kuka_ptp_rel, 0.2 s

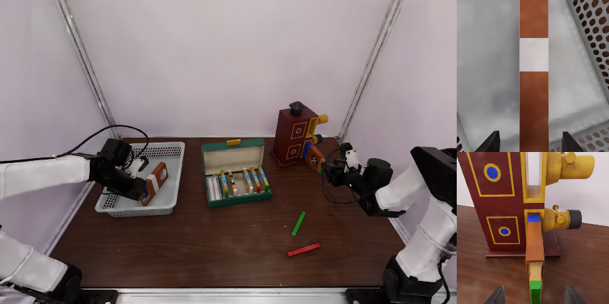R joints -5 102 26 63 -23 -4, 421 -372 110, 93 31 -19, 31 -95 -1, 50. L joints -13 83 48 -30 2 5, 316 320 76, 41 -13 -90, -32 -95 -1, 54. Camera -176 10 659, 77 0 -63, 0 -100 0

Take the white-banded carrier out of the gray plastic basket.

R: GRIP(50.5)
L: PTP_REL {A1 0.00, A2 1.79, A3 0.92, A4 0.37, A5 -0.05, A6 -0.11}
L: GRIP(54.7)
